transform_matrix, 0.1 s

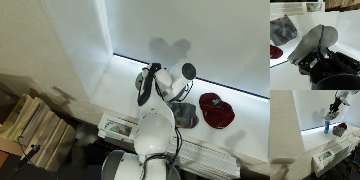R 588 -128 336, 39 25 -89, 38 83 40, 30. Camera 35 1 1278, 46 0 -89, 2 -100 1
matrix: -0.836 0.384 0.391 0.588 0.498 0.831 0.248 -0.128 -0.230 0.402 -0.886 0.336; gripper: 0.030

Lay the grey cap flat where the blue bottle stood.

matrix: -0.832 0.380 0.404 0.568 0.499 0.831 0.248 -0.079 -0.241 0.408 -0.881 0.337; gripper: 0.000
